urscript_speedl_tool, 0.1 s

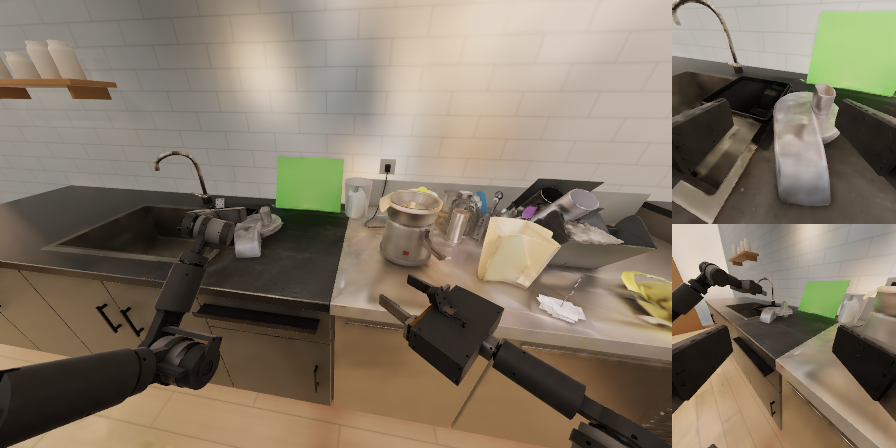R 137 344 335, -62 9 78, 78 0 63, 86. L -396 356 735, -17 33 93, 98 0 18, 86. Base. Head 11 28. Camera 544, 0 48 88, 100 -1 0

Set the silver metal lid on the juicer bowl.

speedl(in_tool([0.000, 0.000, 0.000, 0.00, 0.00, 0.00]), a=5) # right
rq_move(0) # right
speedl(in_tool([0.000, 0.000, 0.000, 0.00, 0.00, 0.00]), a=5) # left
rq_move(0) # left
set_base([0.048, -0.014, -0.02])
set_head([0.00, 0.00])
